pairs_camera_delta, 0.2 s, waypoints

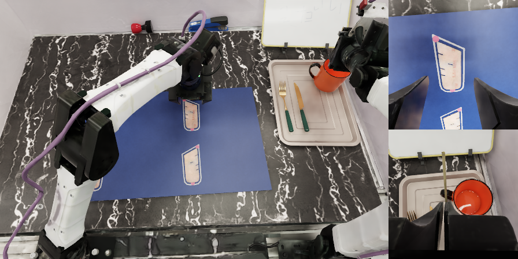R 391 -211 693, 13 -61 78, 99 12 -7, 3. L -8 -93 746, 4 4 100, 100 -1 -3, 60. Camera 702, -1 -44 -90

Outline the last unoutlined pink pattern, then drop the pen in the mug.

R: position x=+28 y=+1 z=+23 rotation rx=-2.4 ry=+2.2 rz=+6.7 grip=-3 | L: position x=-3 y=+3 z=+11 rotation rx=+0.0 ry=-2.7 rz=-0.8 grip=+1
